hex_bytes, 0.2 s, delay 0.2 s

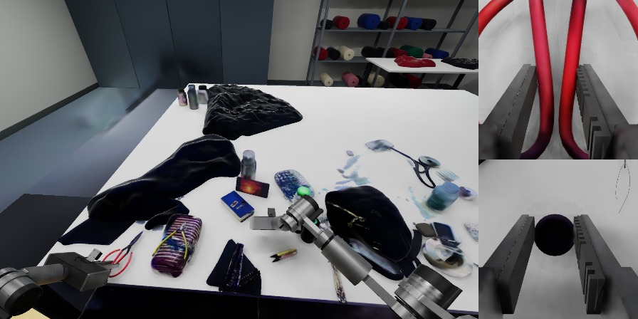R 113 720 510, -6 82 57, 100 6 2, 21. L -442 733 352, 21 83 52, 93 0 -37, 20. Base. Camera 763, 0 61 79, 100 0 0

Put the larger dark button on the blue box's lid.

96269B8888978CB6D4E5B800800800800800800FFF800800800
